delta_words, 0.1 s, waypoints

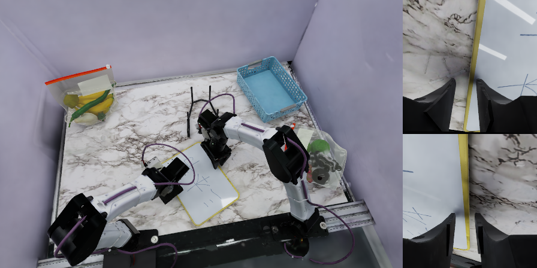R 55 955 380, -17 98 -9, 82 19 54, 29. L -119 953 255, -5 96 28, 78 -13 61, 32. Camera 971, -1 88 48, 100 1 0

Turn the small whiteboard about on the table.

R left 8 near 14 tipaway 0 close 1 L right 18 up 2 away 14 tipaway 1 tipright 4 close 1
